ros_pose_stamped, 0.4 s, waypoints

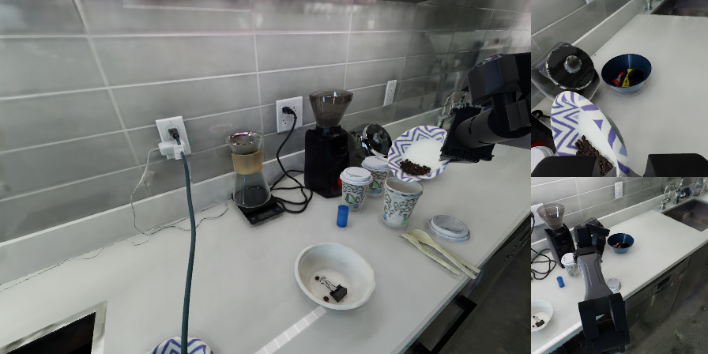R 483 14 204, 82 -31 -47, -43 -89 -16, 9. Camera 21 417 433, 88 4 -47, 0 -100 -7
pose: {position: {x: 0.4835, y: 0.0142, z: 0.2043}, orientation: {x: 0.826, y: -0.231, z: 0.512, w: 0.047}}
gripper: {position: 0.0086}

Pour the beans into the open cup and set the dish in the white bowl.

pose: {position: {x: 0.4736, y: 0.0088, z: 0.2116}, orientation: {x: 0.818, y: -0.233, z: 0.522, w: 0.066}}
gripper: {position: 0.0000}
